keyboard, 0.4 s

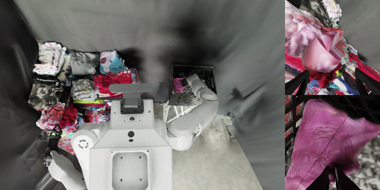R 416 1407 868, -13 96 24, 88 1 47, 9. L -611 1130 330, -17 18 97, 60 -76 25, 79. Camera 1525, 0 88 47, 100 0 0

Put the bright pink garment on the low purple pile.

R> x9 L> d1 f1 s5
